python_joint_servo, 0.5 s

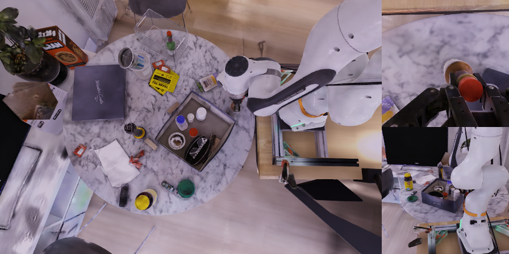R joints -2 -7 -4 -166 -2 147 -2, 271 -29 146, -26 1 -97, 4 100 0, 27. Camera 487 251 996, 0 -18 -98, -100 -4 0
arm.servo_j([-0.039, -0.119, -0.067, -2.903, -0.034, 2.561, -0.038])
arm.gripper.move(0.027)

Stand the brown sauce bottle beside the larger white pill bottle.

arm.servo_j([-0.042, -0.345, -0.055, -2.885, -0.048, 2.312, -0.019])
arm.gripper.move(0.000)
